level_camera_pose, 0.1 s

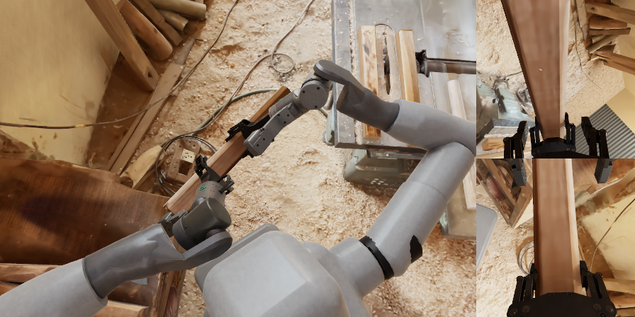R -2 778 294, -66 72 -22, -67 -42 61, 53. L -54 723 208, 0 82 57, -67 -42 61, 72. Camera 1003, 0 95 32, 100 0 0
R500694324434572478433458561053 L487681302500582557433458561072

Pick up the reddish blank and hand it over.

R500695324434572478433458562012
